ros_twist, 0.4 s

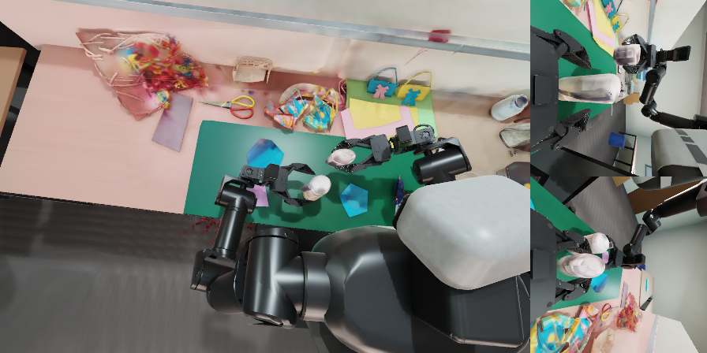R 326 24 183, -19 89 -42, 98 21 2, 51. L 236 74 107, -9 -97 -21, -100 9 1, 92. Camera 87 246 975, 20 1 -98, 7 -100 0

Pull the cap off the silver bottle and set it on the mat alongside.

right_twist: {linear: {x: -0.018, y: 0.012, z: -0.241}, angular: {x: 0.00, y: 0.00, z: 0.00}}
right_gripper: {position: 0.010}
left_twist: {linear: {x: 0.012, y: 0.165, z: 0.063}, angular: {x: 0.00, y: 0.00, z: 0.00}}
left_gripper: {position: 0.092}
